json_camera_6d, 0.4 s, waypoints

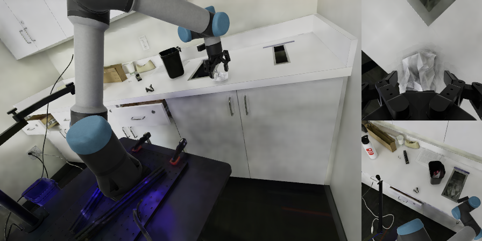R 201 -243 911, 31 80 51, 85 -48 23, 85. Camera 371, -30 -80 -51
{"arm": {"position": [0.201, -0.243, 0.911], "rotation": [-0.431, -0.362, 0.827, 0.847, -0.478, 0.232], "gripper": 0.085}}

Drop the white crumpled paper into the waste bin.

{"arm": {"position": [0.204, -0.233, 0.919], "rotation": [-0.438, -0.358, 0.825, 0.843, -0.481, 0.239], "gripper": 0.044}}
